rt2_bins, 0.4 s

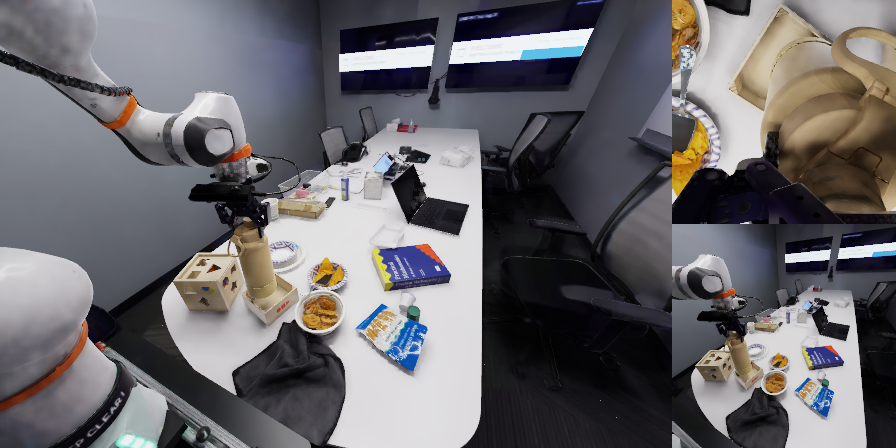R 412 49 286, -3 2 -100, -33 94 3, 67. Camera 32 -413 641, 76 38 -52, 42 -91 -5

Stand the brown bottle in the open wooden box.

0 131 129 108 128 128 128 175
